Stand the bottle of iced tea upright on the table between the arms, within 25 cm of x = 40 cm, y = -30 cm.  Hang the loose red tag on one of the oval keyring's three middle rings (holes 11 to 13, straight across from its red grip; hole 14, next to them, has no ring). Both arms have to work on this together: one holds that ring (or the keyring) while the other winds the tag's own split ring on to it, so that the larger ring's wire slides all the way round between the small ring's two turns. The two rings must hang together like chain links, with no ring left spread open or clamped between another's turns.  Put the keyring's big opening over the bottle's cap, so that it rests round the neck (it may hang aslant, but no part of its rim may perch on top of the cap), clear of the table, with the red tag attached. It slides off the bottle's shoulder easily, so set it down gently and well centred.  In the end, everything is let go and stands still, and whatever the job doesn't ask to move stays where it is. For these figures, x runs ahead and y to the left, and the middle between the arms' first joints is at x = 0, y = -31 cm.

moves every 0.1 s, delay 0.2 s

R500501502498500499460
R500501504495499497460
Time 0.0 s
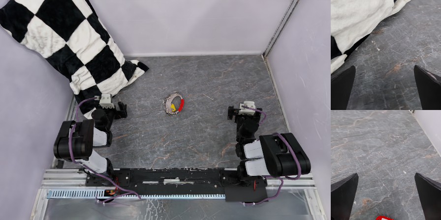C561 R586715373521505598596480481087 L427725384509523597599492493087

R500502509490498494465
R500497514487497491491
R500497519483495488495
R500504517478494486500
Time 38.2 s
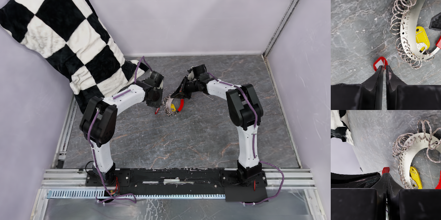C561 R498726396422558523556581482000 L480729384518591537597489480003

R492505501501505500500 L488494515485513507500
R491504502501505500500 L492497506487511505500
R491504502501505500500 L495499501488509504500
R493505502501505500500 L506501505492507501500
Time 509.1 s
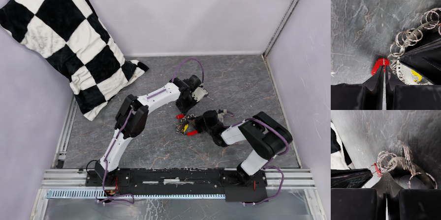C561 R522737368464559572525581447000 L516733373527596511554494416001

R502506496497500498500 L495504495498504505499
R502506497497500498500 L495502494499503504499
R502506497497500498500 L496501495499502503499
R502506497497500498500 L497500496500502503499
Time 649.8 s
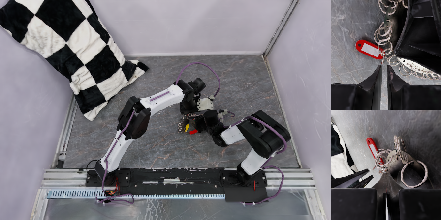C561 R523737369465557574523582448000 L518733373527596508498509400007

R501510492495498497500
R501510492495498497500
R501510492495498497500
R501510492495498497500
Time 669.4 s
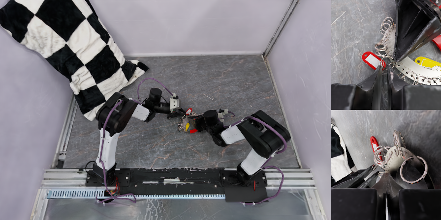C561 R523737370466557575523582448000 L517733373597524500496513401007

R500511489495497498500 L499503501
R500511489495497498500 L499503501
R500511489495497498500 L499503501
R500511489495497498500 L499503501
R500511489495497498500 L500502501
R500511489495497498500 L500502501
R500511489495497498500 L500502501
R500511489495497498500 L500502501
R500511489495497498500 L500502501
R500511489495497498500 L500502501
R500511489495497498500
R500511489495497498500
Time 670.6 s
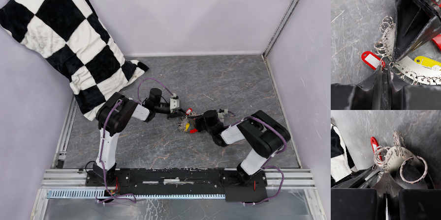C561 R523737370466557575523582448000 L517734373597524500496512401007

R500511489495497498500
R500511489495497498500 L501500501501499505500
R500511489495497498500 L501499500502497510500
R500511489495497498500 L502498500503496516500
R500511489495497498500 L502495500504495520500
R500511489495497498500 L502495500504495523500
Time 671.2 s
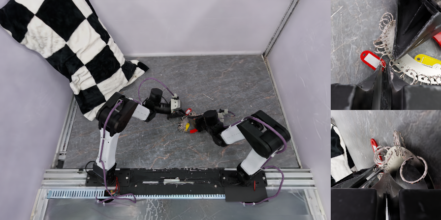C561 R523737370466557575523582448000 L517735373596529500497512401007

R500511489495497498500 L501496500504495525500
R500511489495497498500 L499496499504495525500
R500511489495497498500 L498495498504494525500
R500511489495497498500 L495496498503494526500
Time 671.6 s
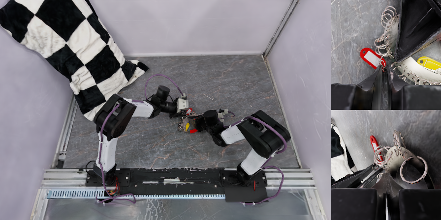C561 R523737370466557575523582448000 L519735374588547506499514401007

R500511489495497498500 L494495499503493526500
R500511489495497498500 L493495499503493526500
R500511489495497498500 L493495499504494525500
R500511489495497498500 L494495499504494525500
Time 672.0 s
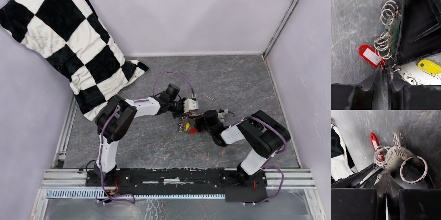C561 R523737370466557575523582448000 L520736374574566511500516401007

R500511489495497498500 L494498501503494525500
R500511489495497498500 L493502502503493526500
R500511489495497498500 L490504502502492526500
R500511489495497498500 L488502502502491527500
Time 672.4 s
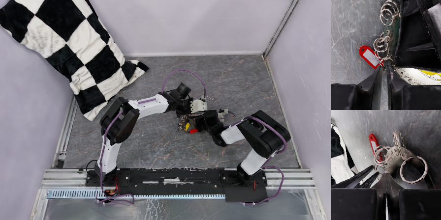C561 R523737370466557575523582448000 L521734373557580516500520402007

R500511489495497498500 L489500501502491526500
R500511489495497498500 L489498501502491524500
R500511489495497498500 L488498500502491523500
R500511489495497498500 L486497499502493517500
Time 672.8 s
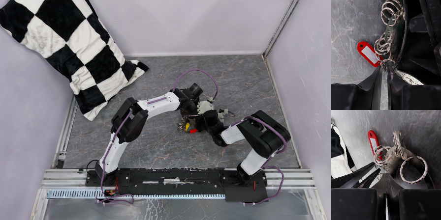C561 R523737370466557575523582448000 L522735374536591520500522402007

R500511489495497498500 L487496500501494511500
R500511489495497498500 L487495499501496506500
R500511489495497498500 L492494501501497503500
R500511489495497498500 L495494501501498502500
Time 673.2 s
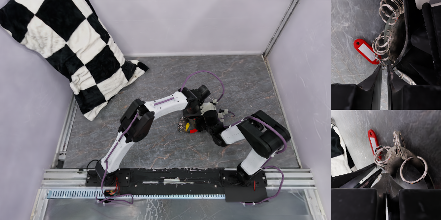C561 R523737370466557575523582448000 L520736374522595523501523403007

R500511489495497498500 L496494501
R500511489495497498500 L497494501
R500511489495497498500 L497494501
R500511489495497498500 L498495501
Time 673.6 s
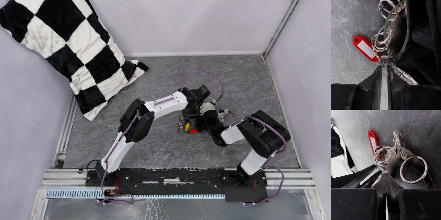C561 R523737370466557575523582448000 L519736373520595523502523403007

R500511489495497498500 L499496502
R500511489495497498500 L500496502
R500511489495497498500 L500496502
R500511489495497498500 L500497501
R500511489495497498500 L501497501
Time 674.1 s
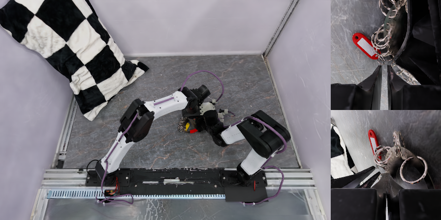C561 R523737370466557575523582448000 L519736373519596523503522403007

R500511489495497498500 L501498501
R500511489495497498500 L501498501
R500511489495497498500 L501498501
R500511489495497498500 L501498501
R500511489495497498500 L501498501
R500511489495497498500 L501498501
R500511489495497498500 L501498501
R500511489495497498500 L501498501
R500511489495497498500 L501498501
R500511489495497498500 L501498501501499498500
R500511489495497498500 L501498501502499498500
R500511489495497498500 L501498500504497495500
R500511489495497498500 L502498499505495493500
R500511489495497498500 L502498499507494490500
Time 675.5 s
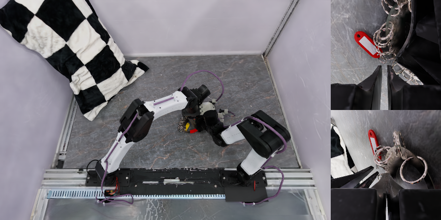C561 R523737370466557575523582448000 L518735374518595524503524403007

R500511489495497498500 L504499501508493489500
R500511489495497498500 L507500502509493488500
R500511489495497498500 L510499503509492487500
R500511489495497498500 L512499504510492486500
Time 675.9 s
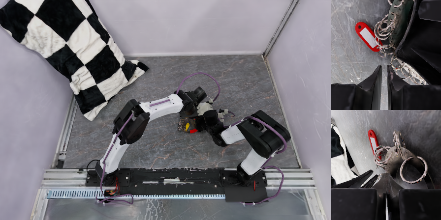C561 R523737370466557575523582448000 L516735373522593531510529405007

R500511489495497498500 L512499503510492486500
R500511489495497498500 L512498503510493486500
R500511489495497498500 L512498504509493486500
R500511489495497498500 L512497504508494487500
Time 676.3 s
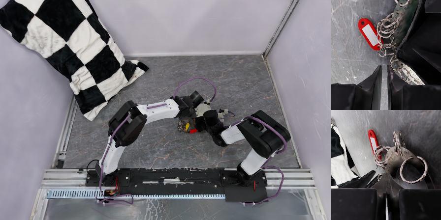C561 R523737370466557575523582448000 L515736373526588540520536409007

R500511489495497498500 L512497504506496489500
R500511489495497498500 L512497503505498491500
R500511489495497498500 L510497503503499493500
R500511489495497498500 L509498501502500495500
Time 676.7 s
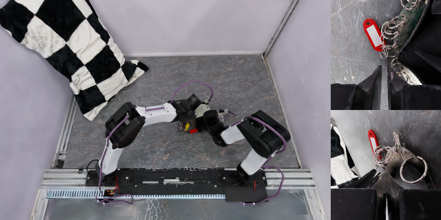C561 R523737370466557575523582448000 L516736373530583547528540412007

R500511489495497498500 L508498500502500496500
R500511489495497498500 L507499500501500496500
R500511489495497498500 L506499499501500497500
R500511489495497498500 L503500499
